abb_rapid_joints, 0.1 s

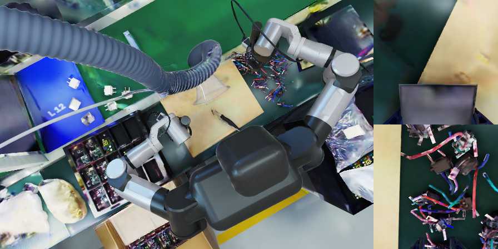R joints -64 -77 63 -97 -93 86 -67, 321 -334 129, -14 0 -99, 21 -98 -3, 21. L joints -50 48 -67 -119 55 84 -19, 243 103 21, 2 -5 -100, 47 -88 5, 50. Camera 208 93 1383, 3 -2 -100, -46 -89 0
T_ROB_R: MoveAbsJ [-64.2,-77.0,62.6,-96.6,-92.7,86.0,-66.8], vmax, fine, tool0;
T_ROB_R: g_MoveTo 21.3;
T_ROB_L: MoveAbsJ [-49.5,47.6,-66.5,-119.5,54.7,83.5,-18.6], vmax, fine, tool0;
T_ROB_L: g_MoveTo 50.5;

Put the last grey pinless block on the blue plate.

T_ROB_R: g_MoveTo 22.0;
T_ROB_L: MoveAbsJ [-50.0,47.9,-66.2,-120.3,55.4,84.1,-18.9], vmax, fine, tool0;
T_ROB_L: g_MoveTo 10.1;
